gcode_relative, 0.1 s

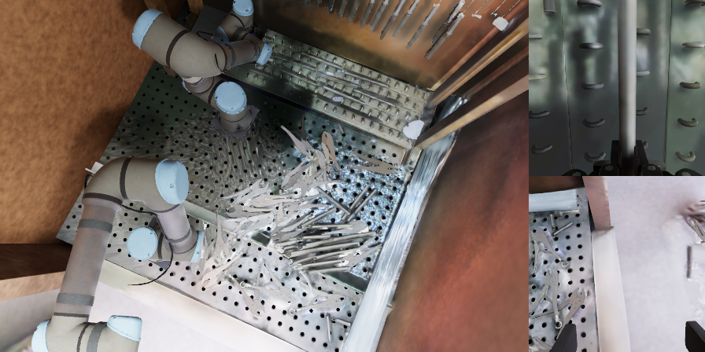R 375 -535 554, 48 0 -88, 0 -100 0, 87. L -118 611 156, -3 -1 -100, 10 -100 0, 13. Camera 380 -106 1586, -9 17 -98, 88 48 0

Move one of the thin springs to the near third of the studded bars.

T2 G91 G1 X-13.0 Y-0.2 Z0.7 A0.0 B0.0 C0.0 S0.2
